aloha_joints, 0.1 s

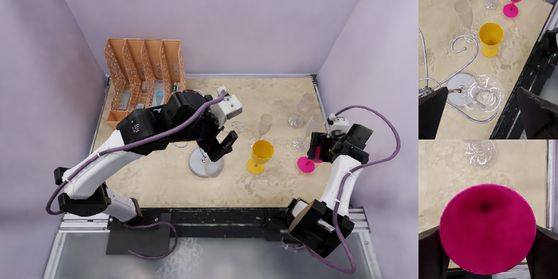R joints -36 59 49 -45 -19 -24, 224 -417 147, 62 -6 -79, -11 -99 -1, 79. L joints -64 84 113 -62 -2 -1, 163 -23 392, 39 -74 -55, -89 -46 -1, 88. Camera -161 11 951, 49 0 -87, 0 -100 0
[-1.124, 1.475, 1.980, -1.085, -0.032, -0.014, 1.00, -0.637, 1.031, 0.853, -0.792, -0.328, -0.416, 0.89]

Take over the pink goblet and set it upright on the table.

[-1.124, 1.475, 1.980, -1.085, -0.032, -0.014, 1.00, -0.639, 1.035, 0.834, -0.770, -0.335, -0.419, 0.44]
